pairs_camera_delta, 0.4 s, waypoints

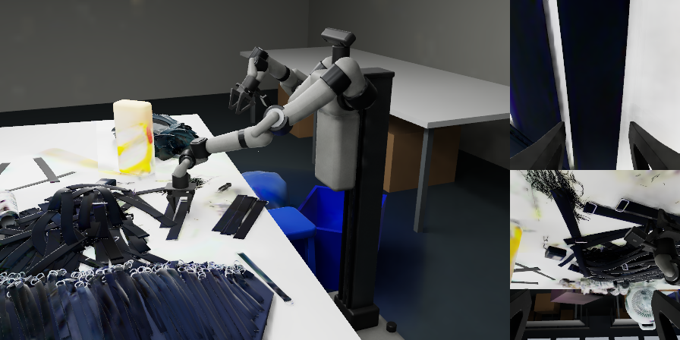R -75 -230 2100, -53 84 9, 32 30 -90, 89. L -257 140 1953, -1 94 34, 100 2 -3, 45. Camera 823, 0 -94 -34

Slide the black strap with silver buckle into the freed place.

R: position x=+1 y=+2 z=+1 rotation rx=+0.0 ry=+0.0 rz=+0.0 | L: position x=+2 y=+8 z=+4 rotation rx=-0.1 ry=+0.2 rz=-0.1 grip=+1
